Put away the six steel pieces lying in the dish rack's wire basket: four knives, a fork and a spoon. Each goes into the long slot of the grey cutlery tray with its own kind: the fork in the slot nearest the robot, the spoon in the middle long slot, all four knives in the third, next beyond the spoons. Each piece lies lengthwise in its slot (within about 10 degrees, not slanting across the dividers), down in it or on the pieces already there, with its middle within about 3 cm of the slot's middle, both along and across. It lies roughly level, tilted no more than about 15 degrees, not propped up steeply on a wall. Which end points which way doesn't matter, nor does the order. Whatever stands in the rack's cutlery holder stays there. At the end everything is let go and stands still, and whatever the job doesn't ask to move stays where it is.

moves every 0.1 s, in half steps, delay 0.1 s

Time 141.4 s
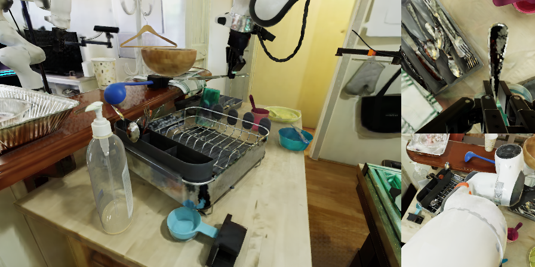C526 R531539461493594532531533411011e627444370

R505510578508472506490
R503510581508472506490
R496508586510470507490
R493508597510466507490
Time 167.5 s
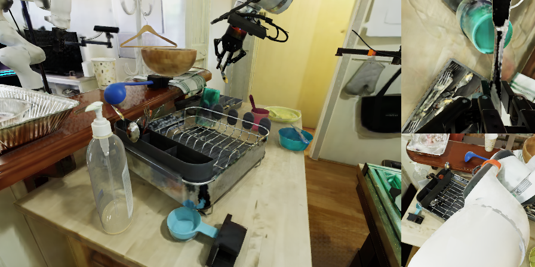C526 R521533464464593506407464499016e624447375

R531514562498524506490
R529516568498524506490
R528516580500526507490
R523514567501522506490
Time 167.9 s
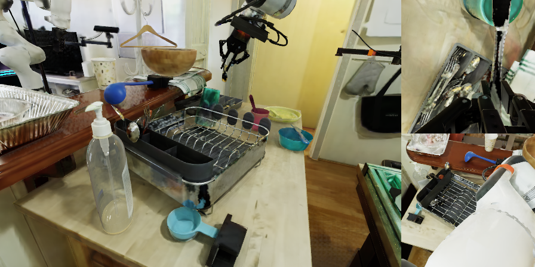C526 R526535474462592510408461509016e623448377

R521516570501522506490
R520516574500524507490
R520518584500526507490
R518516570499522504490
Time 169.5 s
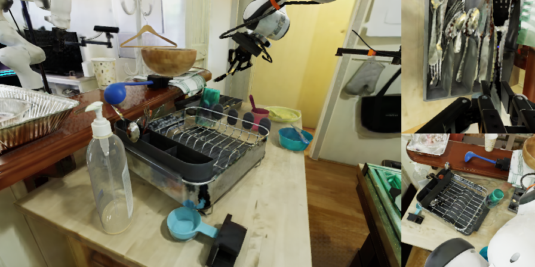C526 R538546516459587528423451540016e616463396

R475564578502518504490
R466564567503514502490
R454568556503510502490
R447570548502506501490
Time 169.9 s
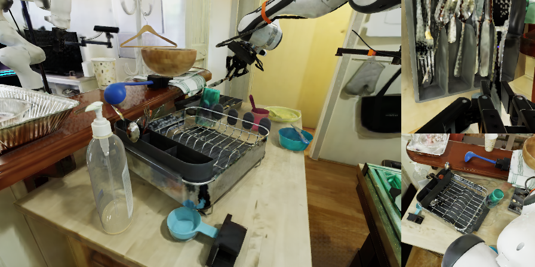C526 R536558526460586531427450545016e611474403

R448560541
R446562540
R443564540
R447558535
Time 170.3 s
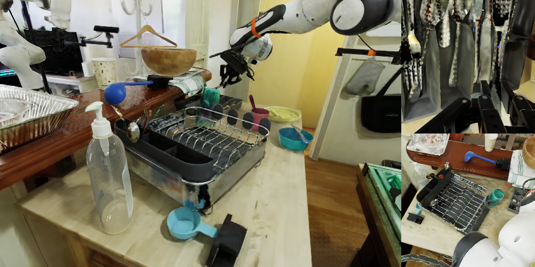C526 R529568531460586532427449546016e607486408

R451558533
R457552528
R463544523
R471530516
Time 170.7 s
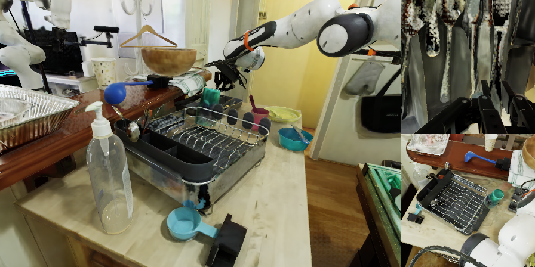C526 R523577535460585533428448546016e605498411

R477524511
R482520507
R485518504
R489514502
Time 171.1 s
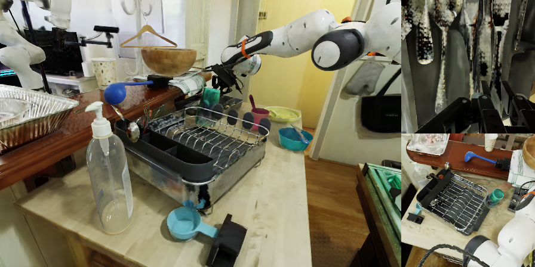C526 R521582536459585533428447546016e604506413

R490514500
R490514500
R491514498
R493514500
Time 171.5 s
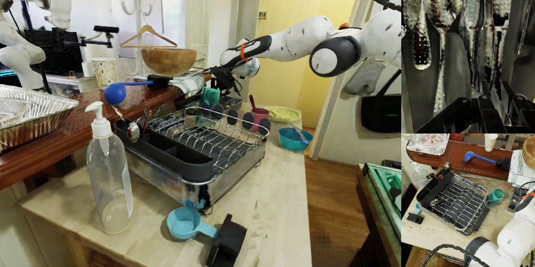C526 R519584536458585533429447546016e604510414

R496510499
R497504498
hold
R500498497
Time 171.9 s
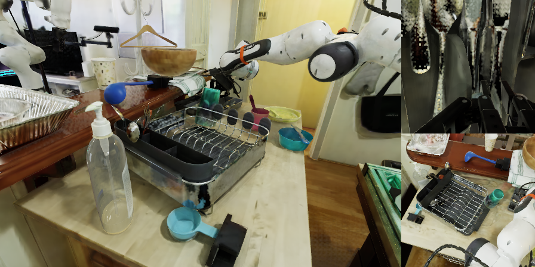C526 R519586537458584533429447546016e605513414

R501496496
R501498496
R501498496
hold
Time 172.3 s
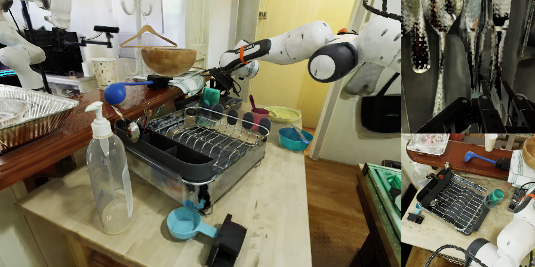C526 R519585537460585533428448546016e605514414

hold
hold
hold
hold
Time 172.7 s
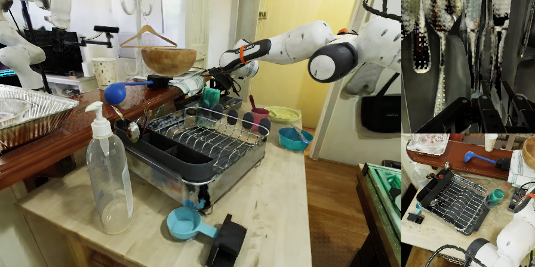C526 R519585536460586532428449547016e605514414

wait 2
R500500500502500501514
R500500500502500501508
R500500500502500501508
hold
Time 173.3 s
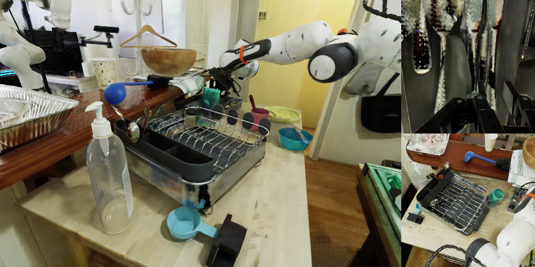C526 R519585536460586532428449547024e605514414

hold
hold
hold
hold
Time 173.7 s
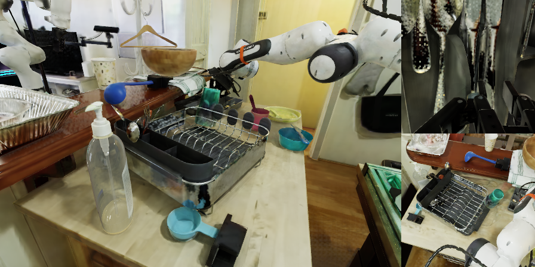C526 R519585537460586533428448546024e605514414

hold
R498500496
R506476495
R513454492
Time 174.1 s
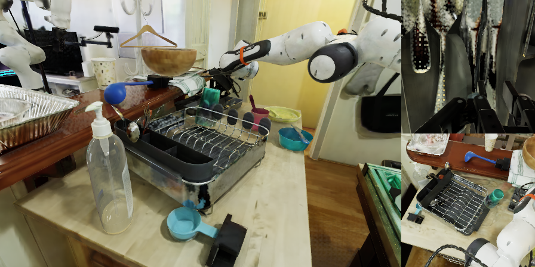C526 R519585537460585534428448546024e605511414

R532422484
R550398472
R569380456
R583372441493500500500
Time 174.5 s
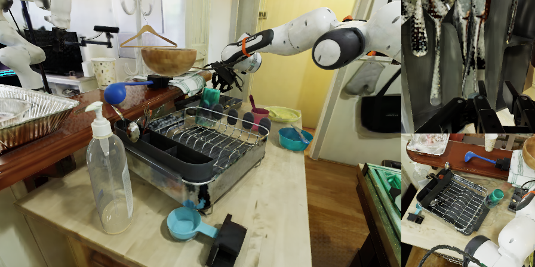C526 R523575537460584535428447545024e605501412

R588370423493498500500
R589372412493496500500
R570388385491488498500
R550402363491482496500
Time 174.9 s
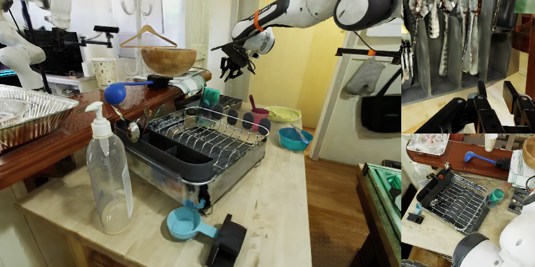C526 R533555531459585534428447545024e610478405

R524432359489478495500
R506456363489476495500
R498472377489476495500
R503484411492482494500
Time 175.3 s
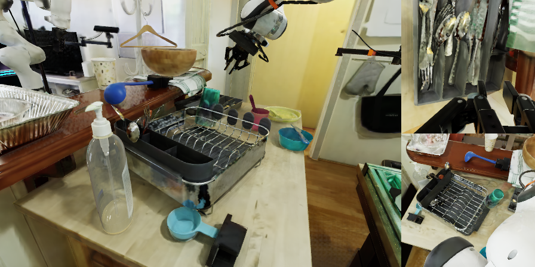C526 R533543510456586526422449537024e616461393

R504484421492482494500
R501482424493480492500
R496476418493478492500
R497476433493482492500
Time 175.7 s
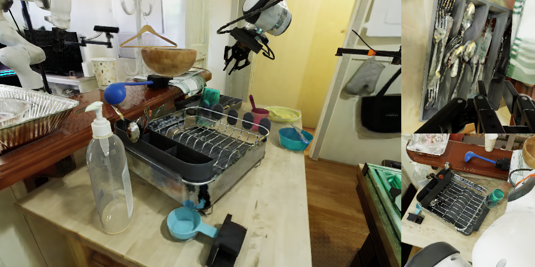C526 R531542497455587519418452531024e619455387

R496474430495482494500
R496474428496480492500
R494474421494478491500
R497476436496482492500
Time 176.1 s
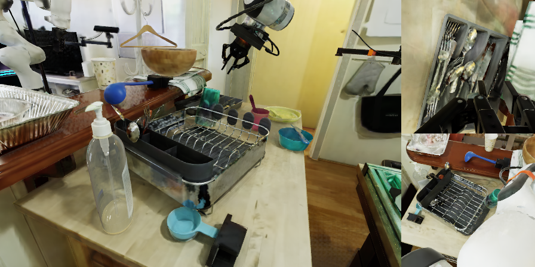C526 R528539487455588514415453524024e621452383

R497476436495482494500
R497478433496480492500
R493476425494478491500
R497478440496484492500
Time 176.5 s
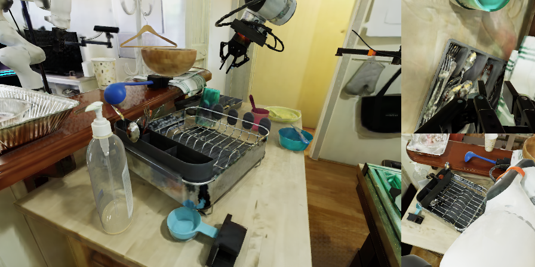C526 R524537473456590506411456515024e623448379

R495478439496482492500
R496482435497482490500
R492482427495478489500
R495484442496484492500
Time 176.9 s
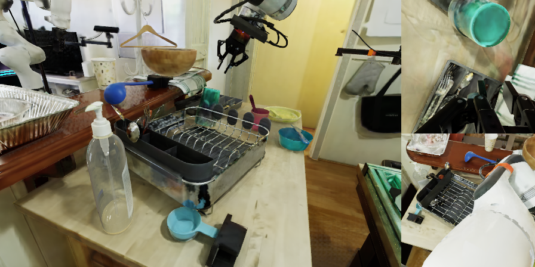C526 R521535463458591501410458507024e625446375

R493486442496482492500
R493488438497480490500
R491488431498478489500
R492488447497484490500
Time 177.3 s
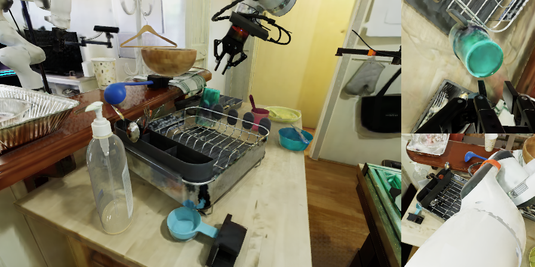C526 R517534449461592495408461497024e626445372

R491490444497482490500
R491492441498482489500
R488494435498478489500
R492494450498482489500
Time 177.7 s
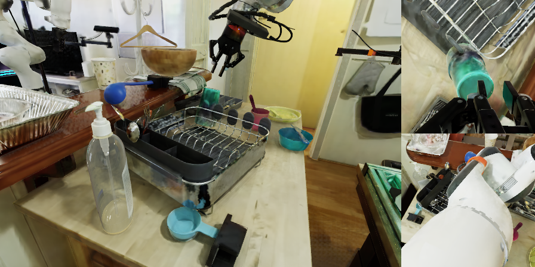C526 R514534437465593489408464488024e626444370

R491496449498482489500
R490498446498482489500
R486500438498478489500
R488498452500482490500
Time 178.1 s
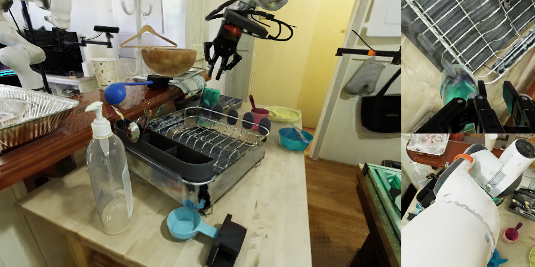C526 R510535425470594484408467478024e625444368

R487502451501482488500
R485506449499482487500
R483508443499478487500
R482506460501482488500
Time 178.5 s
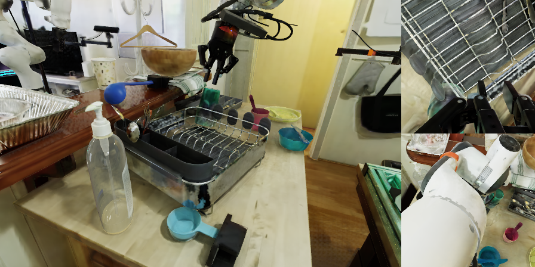C526 R508537413475595481410470468024e624444366

R480510460501482488500
R476514458501482488500
R471518449501478486500
R472514464501482488500
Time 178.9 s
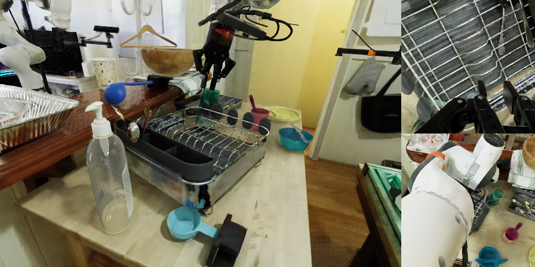C526 R506539401481596479413474458024e622444365

R467514464501482488500
R464514461502482487500
R461514454502478487500
R463510466501482488500
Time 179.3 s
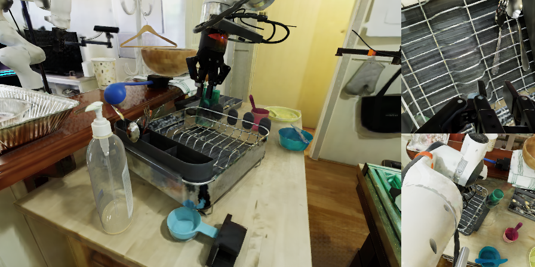C526 R503542390488597477417478449024e619446364

R462516464501482488500
R462522464502482487500
R460528456505480486500
R465522474504486488500
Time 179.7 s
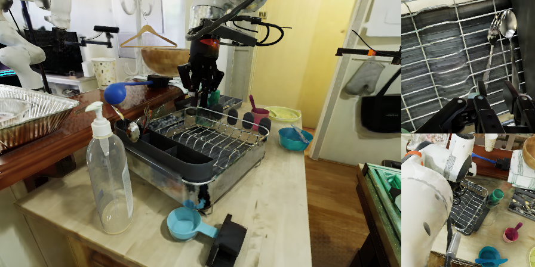C526 R500545380494597476422480441024e615447363

R468534479503490490500
R471544489503492492500
R474548491503494492500
R474542498505496494500
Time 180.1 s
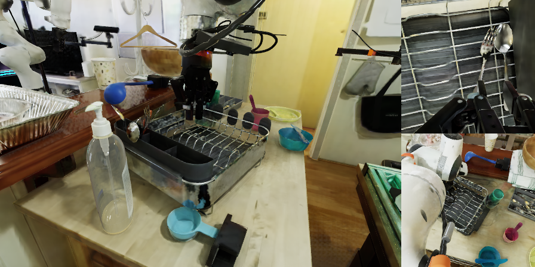C526 R498551372499597476426483435024e610450362

R471540509
R470534518
R472532522
R475528524
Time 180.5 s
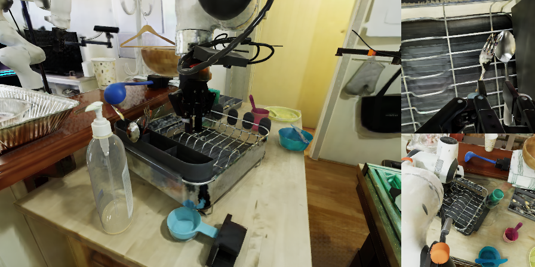C526 R498557368502597476427485433024e607452362

R477524525
R478522523
R481522523
R482522521
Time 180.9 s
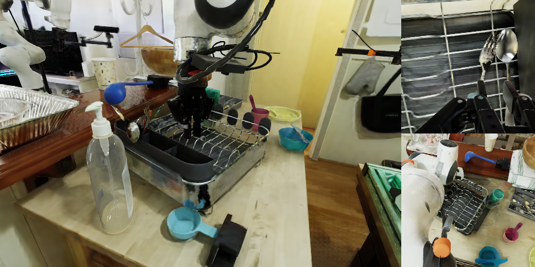C526 R497560368502597476427485433024e606453362

R482522521
R482516524
R482510524
R481506526
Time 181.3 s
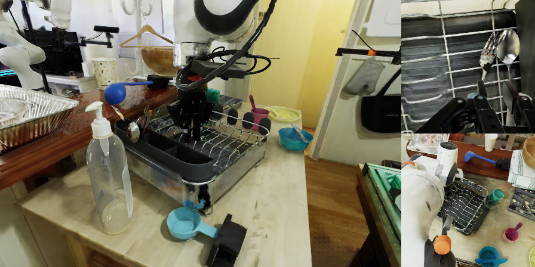C526 R497563367502597476427485433024e605454362

R481504526
R483504527
R485502524
R486502519
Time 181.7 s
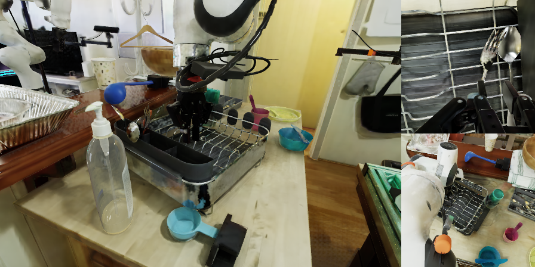C526 R496563368502597478428486433024e605454362

R488500513
R492500507
hold
hold
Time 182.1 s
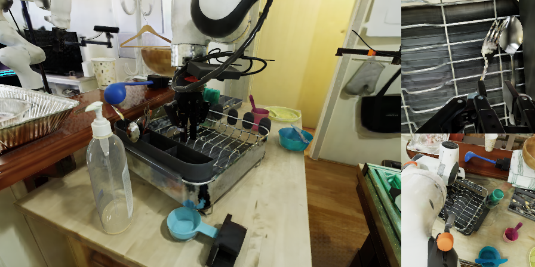C526 R494564370501598479426486434024e603455363

R504498498
R506496499
R507496498
R507498498
R507498498
R506498499
R504496498
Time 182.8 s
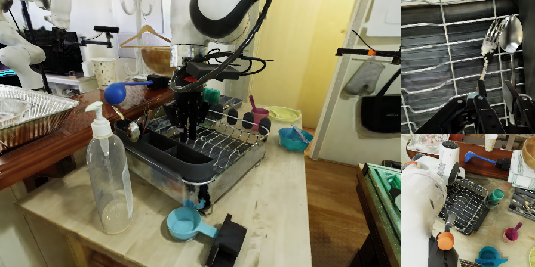C526 R494564370501598478426486434024e603455363

R503496500
R503496500
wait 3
R502522494
R504548488
R502548487
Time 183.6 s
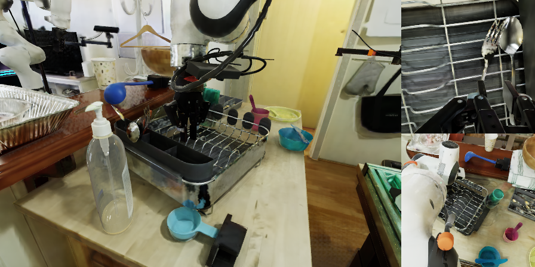C526 R495564370502598478426487434024e603455363

R498560486
R491562486
R489554487
R488548489
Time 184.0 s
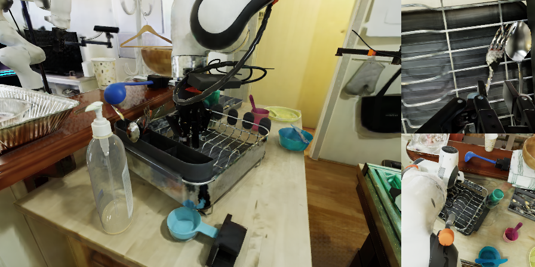C526 R496571368504597478426488434024e601457363

R490540490
R489538492500500507500
R490538490500500507500
R490532493
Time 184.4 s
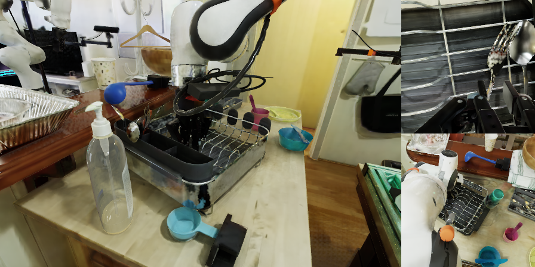C526 R496575368504598478426488434024e600458363

R490530490
R490530490
R490528490
R490532490
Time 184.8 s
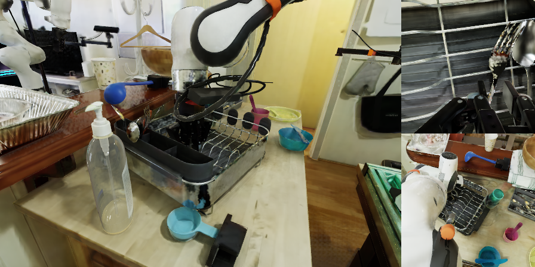C526 R496577367503598478426488434024e599459363

R490534490
R490532490
R490526490
R489520492
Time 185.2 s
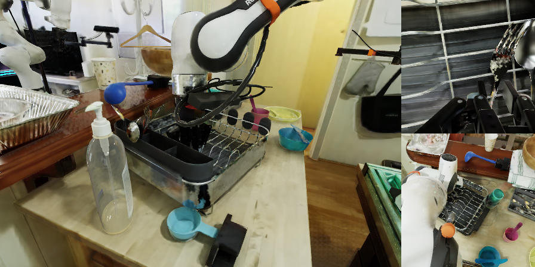C526 R496579367503598478426488434024e599459363

R489516492
R489516492
R492514494
R496510495
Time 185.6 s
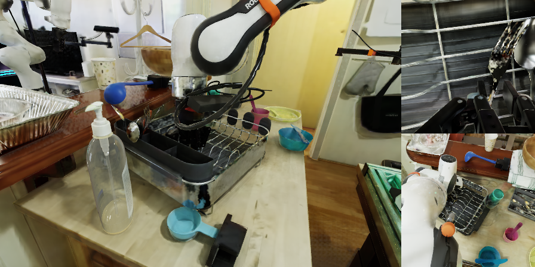C526 R495581366502598479426487434024e598460363

R498504496
hold
R500498497
hold
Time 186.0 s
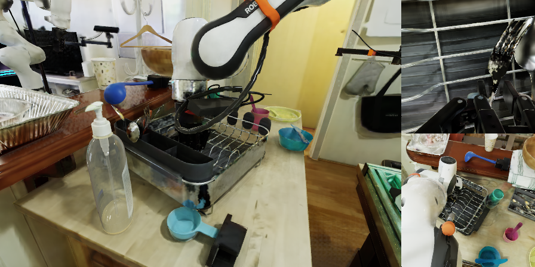C526 R495582366501598478427486433024e598460363

hold
hold
hold
R502498501500500500477
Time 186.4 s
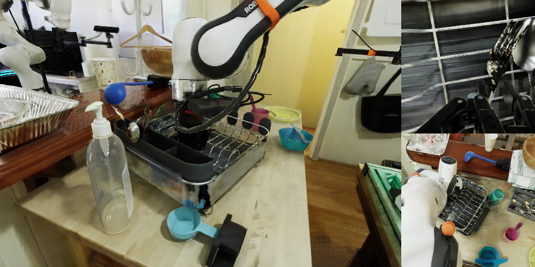C526 R495582366501598478427485434024e598460363

R502498501501500498477
R502498501501500498480
R502498501501500498490
R502498501501500498491
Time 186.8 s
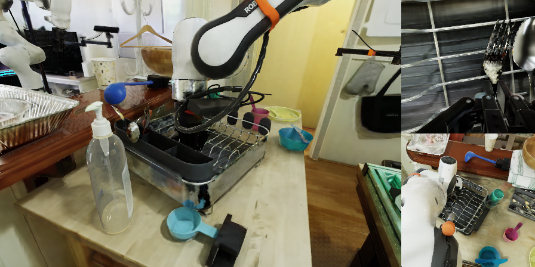C526 R495582366501598478427485434010e598460363

R502498501501500498491
R502498501501500498491
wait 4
R505496496497500498491
R511492491494502495491
R515488486492502494491
R517486483489502495491
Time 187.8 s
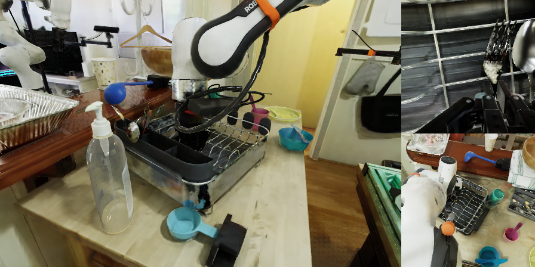C526 R496581365502597477427486433010e598460363

R516484482486502495491
R517484480485502494491
R514482481485502494491
R513482482484502495491
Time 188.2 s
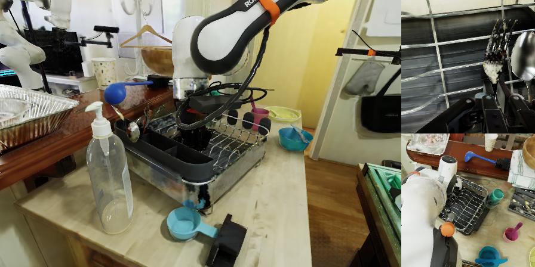C526 R498580363505596474425486435010e599459363

R511482481485500497491
R510480483485500497491
R510480483485500497491
R509480482484500495491
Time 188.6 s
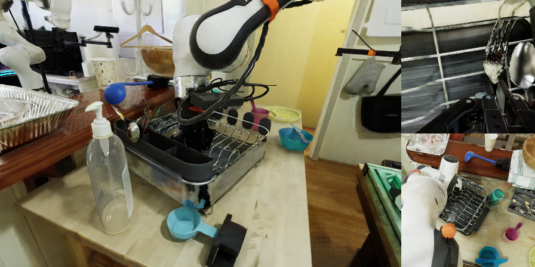C526 R500579361508595470424486436010e599459364

R509480482484500495491
R509480482482500497491
R509478482482500497491
R510476480481502496491
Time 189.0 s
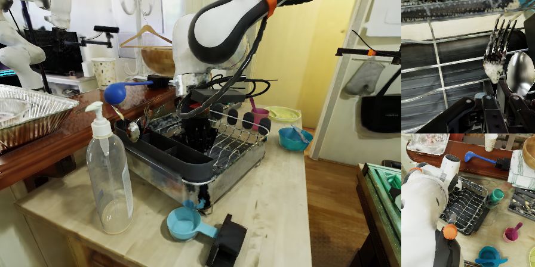C526 R502577359510593465424485437010e600459364

R510470480481502496491
R510466480479502495491
R511456481479502495491
R515446483479502495491
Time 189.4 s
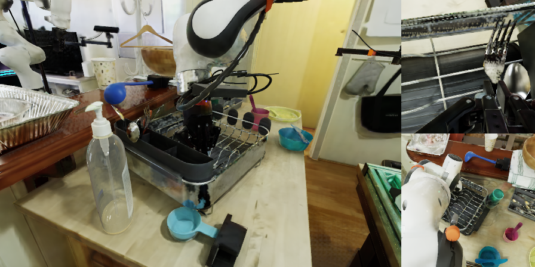C526 R505573357514589458422483439010e601458365

R517418500482502497491
R521392513487502501491
R521378523490500503491
R524374525493500502491
